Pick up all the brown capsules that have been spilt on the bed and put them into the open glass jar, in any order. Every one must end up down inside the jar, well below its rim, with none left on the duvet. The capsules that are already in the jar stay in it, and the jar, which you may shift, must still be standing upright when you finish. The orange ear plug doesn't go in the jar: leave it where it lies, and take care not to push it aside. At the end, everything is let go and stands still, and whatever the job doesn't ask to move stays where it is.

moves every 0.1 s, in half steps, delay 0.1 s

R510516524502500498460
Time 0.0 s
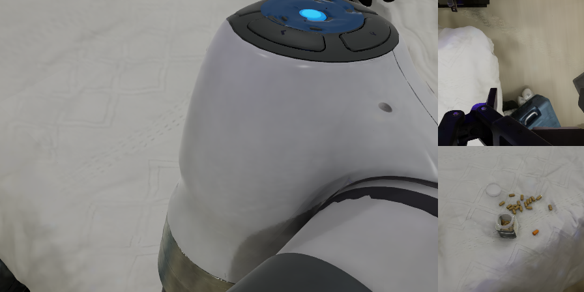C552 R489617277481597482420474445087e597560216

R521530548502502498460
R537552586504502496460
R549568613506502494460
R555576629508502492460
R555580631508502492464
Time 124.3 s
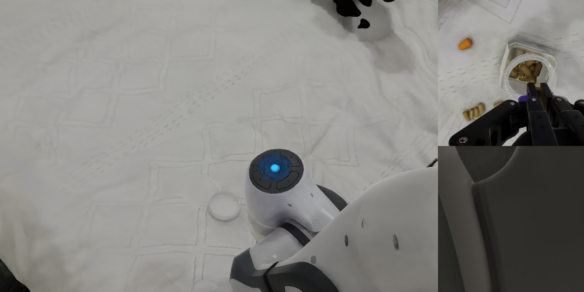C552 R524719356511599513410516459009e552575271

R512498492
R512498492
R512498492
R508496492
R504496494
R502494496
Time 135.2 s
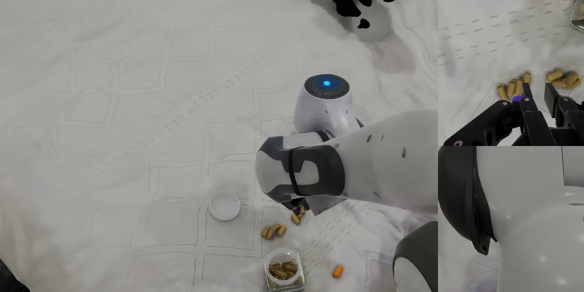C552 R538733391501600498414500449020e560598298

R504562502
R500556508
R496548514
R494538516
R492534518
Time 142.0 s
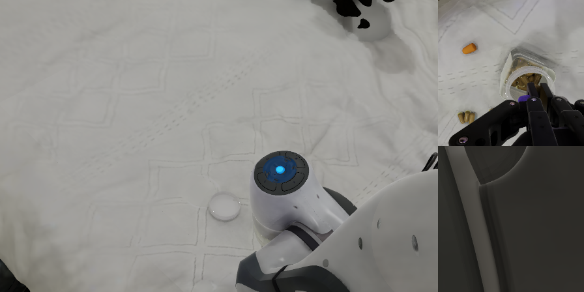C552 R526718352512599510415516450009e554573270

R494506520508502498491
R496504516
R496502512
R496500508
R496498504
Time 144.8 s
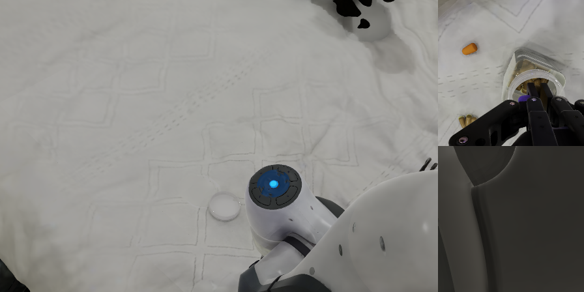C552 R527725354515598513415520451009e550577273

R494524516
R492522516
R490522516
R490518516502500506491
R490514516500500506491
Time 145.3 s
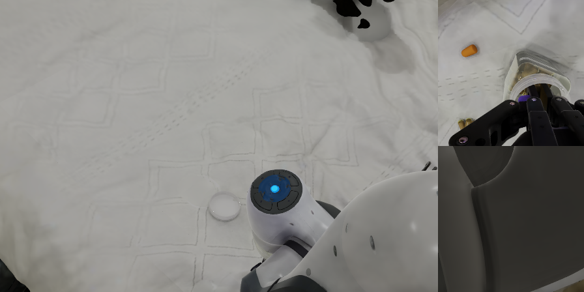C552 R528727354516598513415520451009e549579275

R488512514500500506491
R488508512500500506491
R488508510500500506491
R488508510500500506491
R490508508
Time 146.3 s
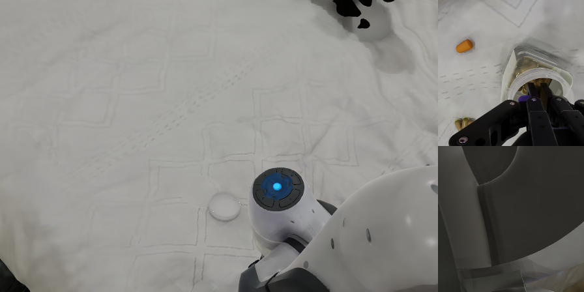C552 R527729356513598513414518452009e549581277

hold
hold
R500498498500500500514
R500498498500500500507
R500482494500500500506
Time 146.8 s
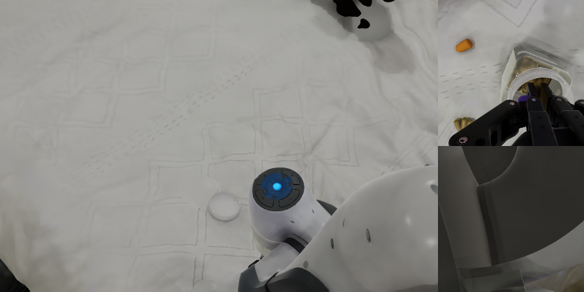C552 R527729356513598513414518451013e550580277

R498466490
R496438486
R494414478
R510402508496502500500
R528396538494504500500
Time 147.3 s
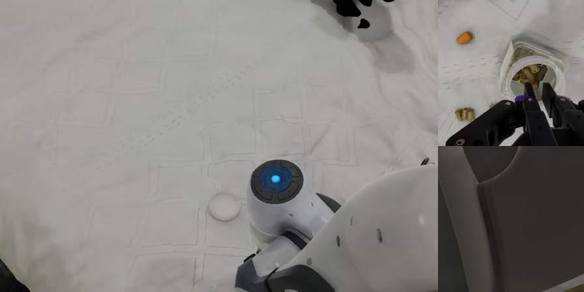C552 R524723357511598514414517451015e551578275

R549422583492508504500
R557452619488512506500
R560490637486514508500
R554522643484514510500
R546554641484514510500
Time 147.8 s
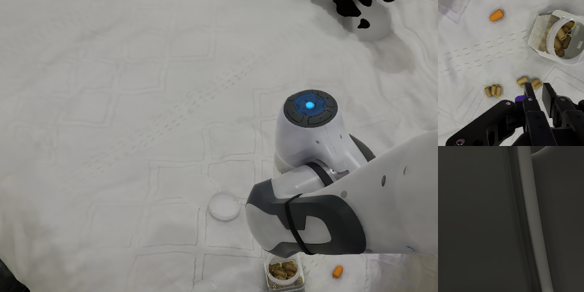C552 R533710374507599510411510456015e559577278

R540574640484514510500
R527584618484512508500
R517588598486510506500
R505578568490506504500
R498566544494502502500
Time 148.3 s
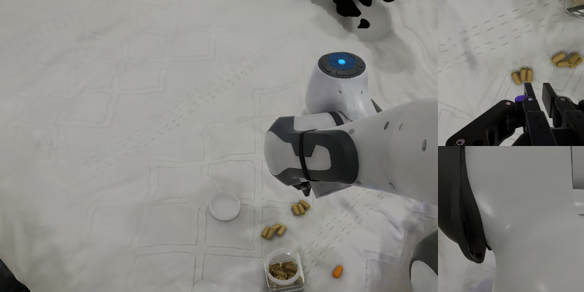C552 R542721396500600503407501463015e561592295

R494546524
R494530512
R494514508
R496506506
hold
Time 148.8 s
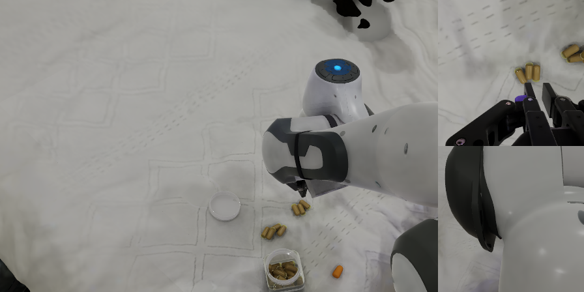C552 R541729400499600502407500464015e561600300

hold
hold
R502504498
R502504498
hold
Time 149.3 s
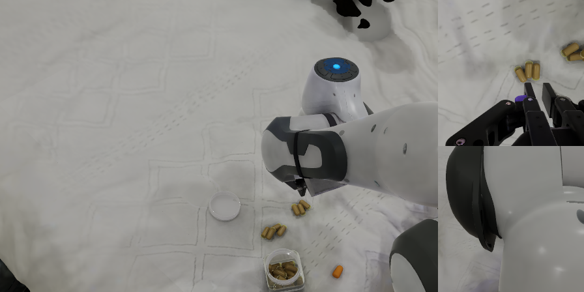C552 R541729400499600501407500464015e561601300

hold
hold
hold
hold
hold
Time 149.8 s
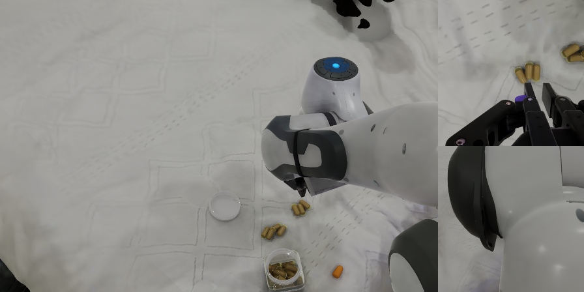C552 R541729400499600500407500464015e561602301

R506512486500500498505
R512524474498500498505
R516552466
R516568464
R514572470
R510564480
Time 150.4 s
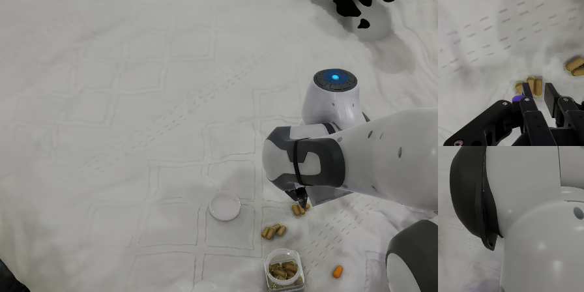C552 R542736396500600498407500464020e560603302

R506554490
R504538496
R502528500506498502500
R500518504506498502500
R500512504506498502500
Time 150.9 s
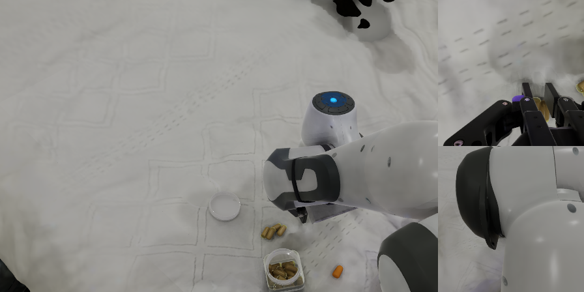C552 R543745394501600497407500464020e560608304

R500506504
R500502504
R498502510
R496502516
R494504518
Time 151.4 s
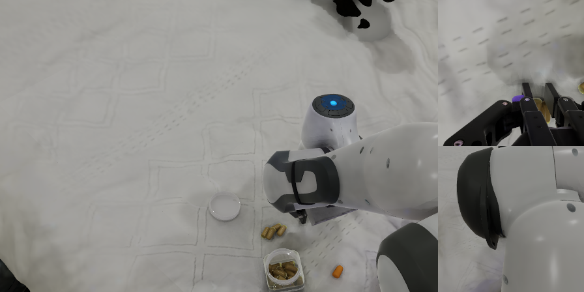C552 R543746394501600498407500464020e560608304

R492504522
R492504524
R492504524
R494504516
R496504510
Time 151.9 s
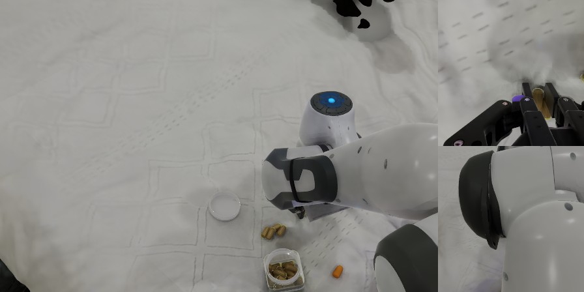C552 R542746397500600500407500463020e560610305

R496504504
R498502502
hold
hold
hold
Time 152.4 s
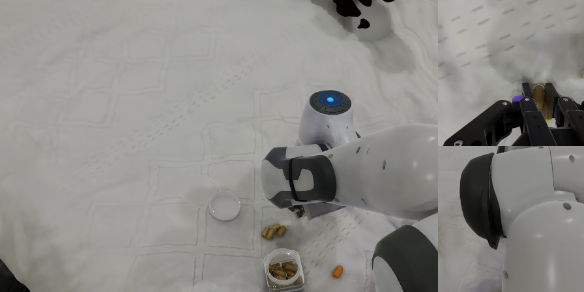C552 R542747398500600500407500463020e560611305

hold
hold
hold
hold
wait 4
R500502500500500500479
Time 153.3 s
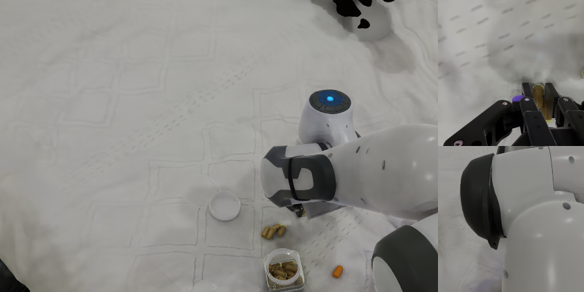C552 R542747398500600500407500463020e560611305

R500502500500500500479
R500502500500500500483
R500500500500500500491
R500486500500500500491
R500472500500500500491
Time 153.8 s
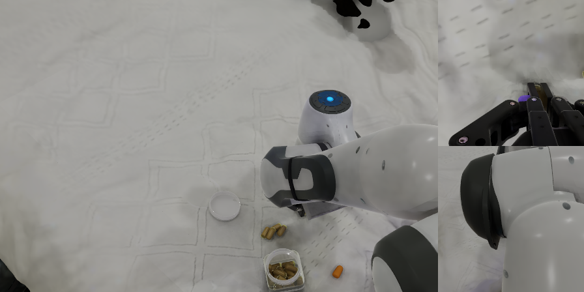C552 R542747398500600500407500463009e560611305

R498442492
R496412482
R487384454
R481370424500500496491
R475374390504500492491
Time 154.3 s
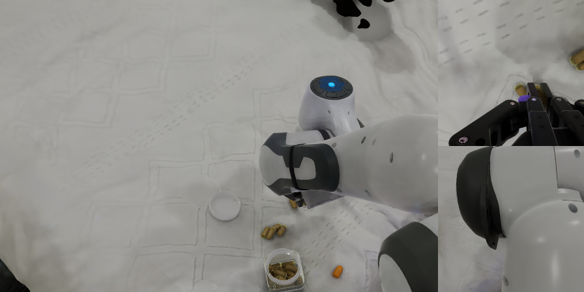C552 R540737399499600501407499463009e560605302

R472384366508502486491
R472400348512504482491
R474414342516506480491
R474432336518506482491
R476446334520506484491
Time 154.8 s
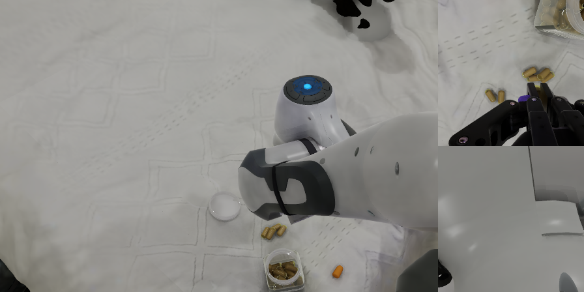C552 R530720381505600504408507461009e555586287

R482466350518504488491
R486482366514504492491
R499500400510504496491
R507510430508504498491
R516512458508504500491
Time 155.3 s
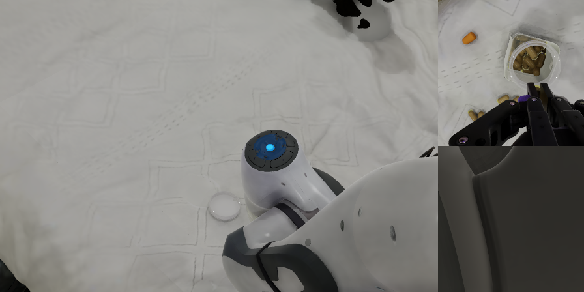C552 R523717359513599510409516462009e552576272

R516510476508504500491
R514502486506504500491
R510496490506504500491
R508494492506504500491
R508494492506504500491
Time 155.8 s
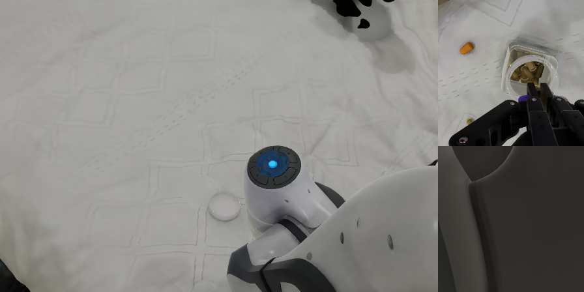C552 R524719356513599511409516463009e551576271

R508494492506502500491
R508494490506502500491
R506494490
R504494488
R502492492
R500492496
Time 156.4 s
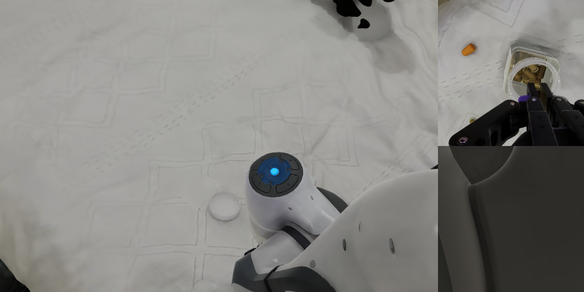C552 R525719355513598513408517464009e551575271

R500496500
R500498500
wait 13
R500510502
R502516504
R504530506
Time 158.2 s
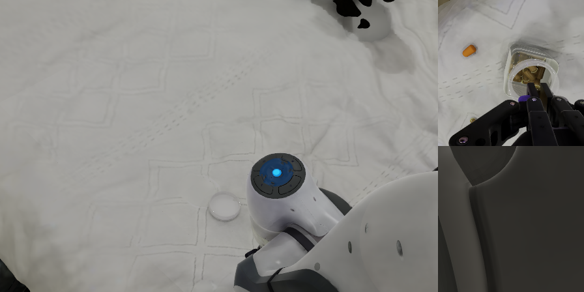C552 R525719355513598513408517464009e552575270

R504536508
R502540510
R502538512
R498530514
R496526514
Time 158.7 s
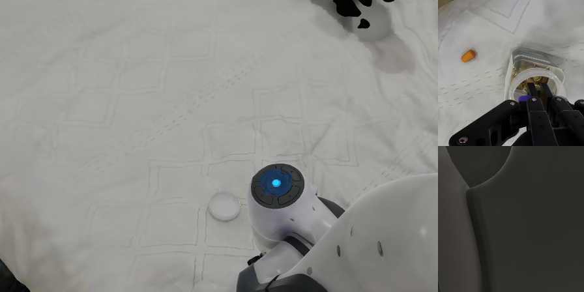C552 R527724354514598513409518464009e550577272

R494524514
R494522512
R494520512
R494520512
R492516512
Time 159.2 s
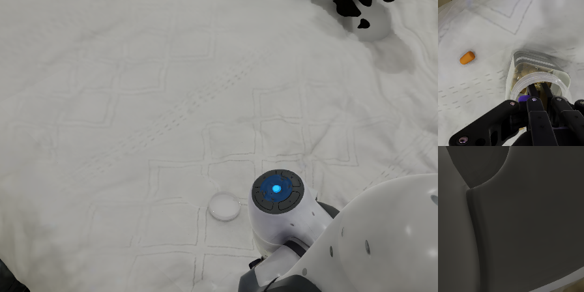C552 R528727355515598513409519464009e548579274

R492512512
R490508510
R490506510
R490506508
R492506508
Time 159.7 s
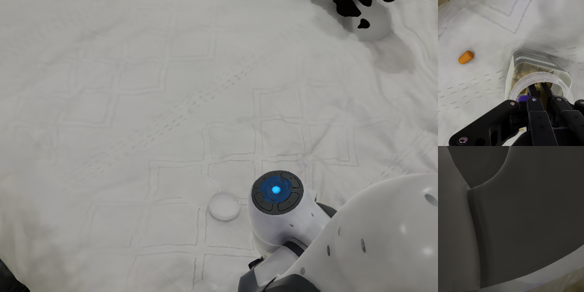C552 R527728355514598514409518464009e548580275

R496504506
R498502504
hold
hold
hold
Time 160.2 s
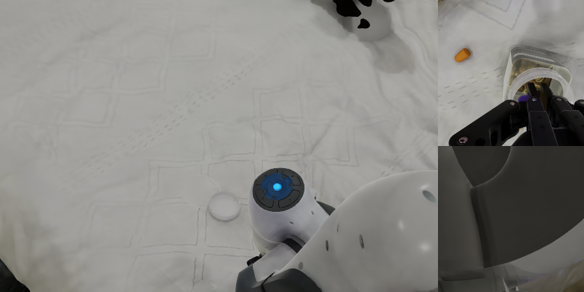C552 R527729356513598513408517465009e548581276

hold
hold
R502498498500500500514
R502498498500500500507
R500482494500500500506
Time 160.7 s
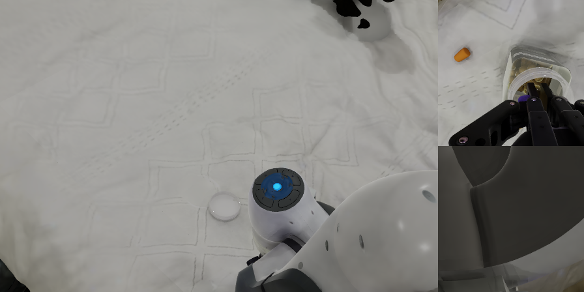C552 R527729356513598513408517464013e548580276

R498466490
R496438484
R496412478
R514406516496488498500
R533408556492474498500
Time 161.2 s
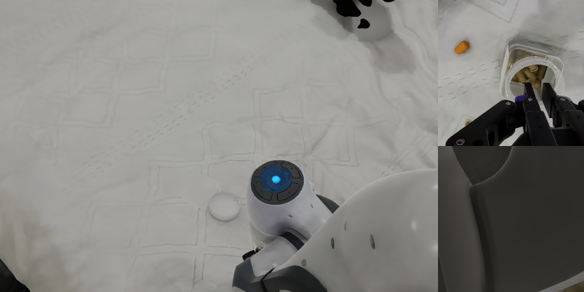C552 R524723357511598514408516463015e550578275

R551436601488450498500
R560464635484432500500
R558496647482422502500
R552520651480416502500
R542546650478414502500
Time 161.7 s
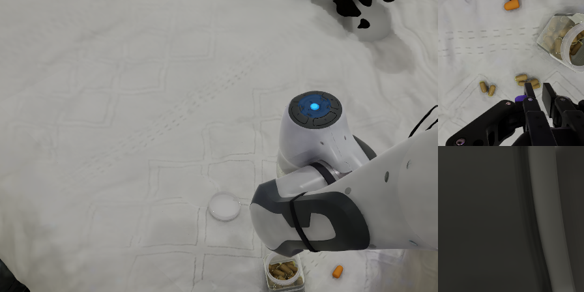C552 R534712377505599512427512433015e560578280

R534564650478412502500
R521576630480424502500
R515582610484434502500
R505578576488458502500
R497568552494476500500
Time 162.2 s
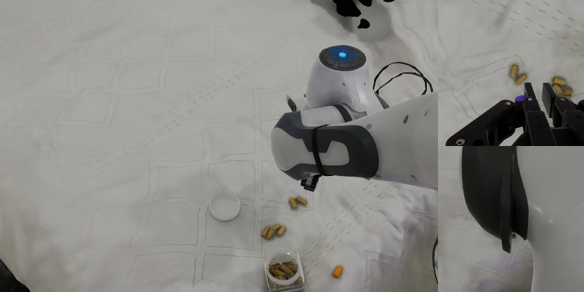C552 R542721399500600502468502405015e567594298

R492548530496490498500
R492532518496494496500
R494516510
R498506506
hold
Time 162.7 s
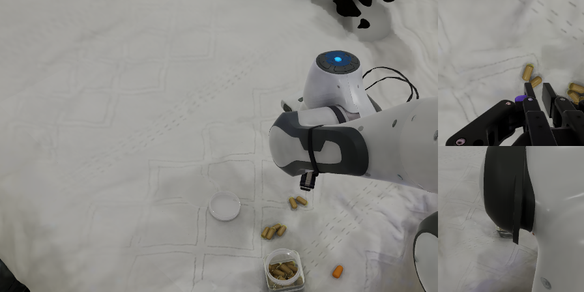C552 R541730404499600501475501403015e568604304

hold
hold
hold
hold
hold
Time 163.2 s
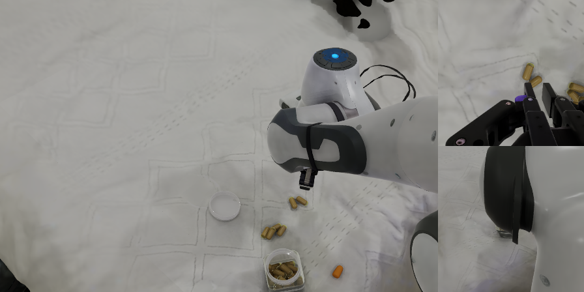C552 R541730405499600499475499403015e567605305

hold
hold
hold
hold
R508510498500512500511
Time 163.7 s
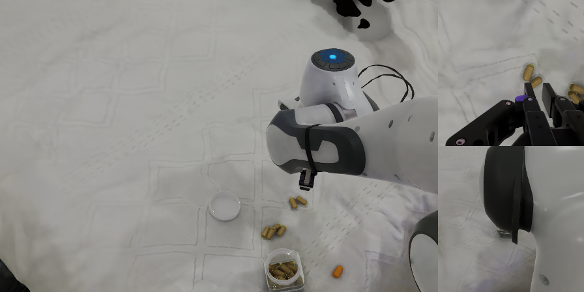C552 R541730405500600499476499403015e567606305

R512522498500520500511
R512546496500530500509
R510558494502534500500
R504562498502532502500
R496556502504524502500
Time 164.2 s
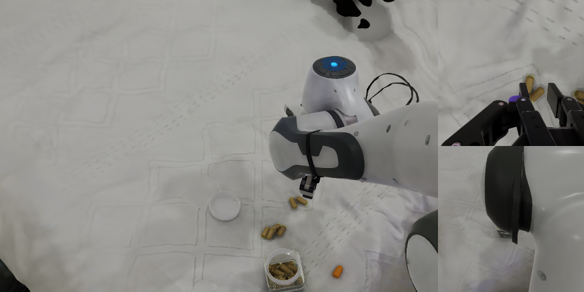C552 R544735403502600498464499407026e567608306

R494546506504514504500
R492536510504508504500
R492530510504506506500
R492520512504506506500
R492518512506506506500
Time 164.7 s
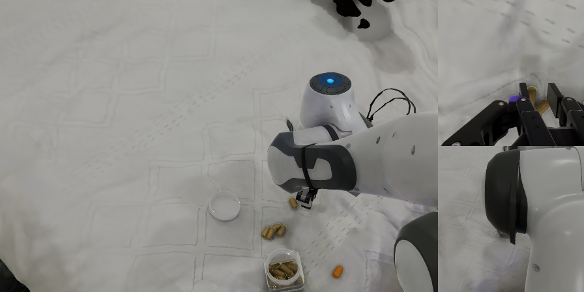C552 R544743402503600497458499409026e566613307

R494518510506504504500
R494520510504504504500
R494518508504504504500
R494514506504504504500
R494510504504504504500
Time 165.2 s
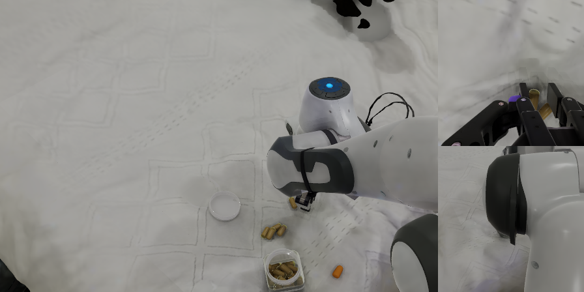C552 R544746403502600498458499409026e566614308

R494506504504504504500
R494504506504504504500
R494504506504504504500
R496504506504504504500
R496504504504504504500
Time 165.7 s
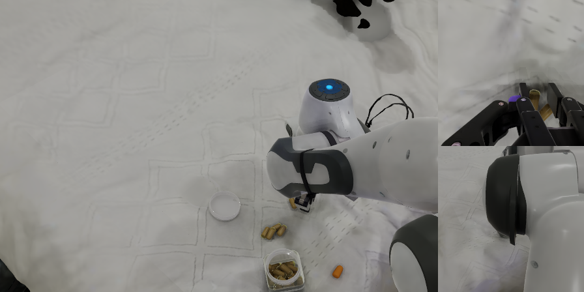C552 R544746403502600498457499410026e566615308

R498504502
hold
hold
R500502496
R500502496
